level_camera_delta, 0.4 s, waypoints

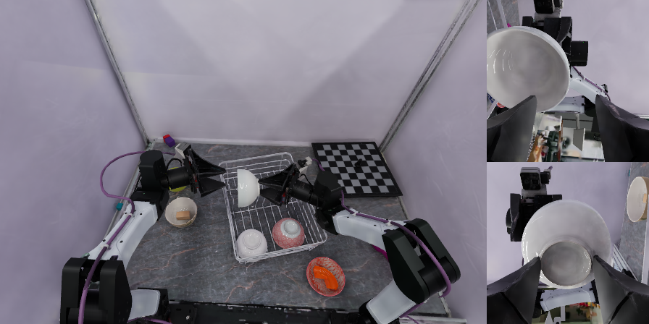R 60 635 449, -89 1 46, 0 100 -2, 54. L -66 576 438, 92 9 38, 8 -100 3, 59. Camera 885, 0 76 65, 100 0 0

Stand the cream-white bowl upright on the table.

R500500500500500500483 L534501506501494497493
